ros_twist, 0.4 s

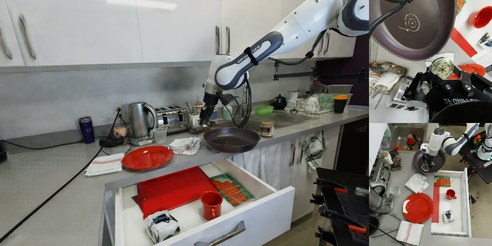R 709 -64 156, 31 -2 -95, -2 100 -2, 70. Camera 359 699 381, 51 -82 -25, -86 -51 -7

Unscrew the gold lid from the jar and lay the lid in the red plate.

twist: {linear: {x: 0.167, y: 0.193, z: -0.053}, angular: {x: 0.02, y: -0.20, z: 0.15}}
gripper: {position: 0.030}
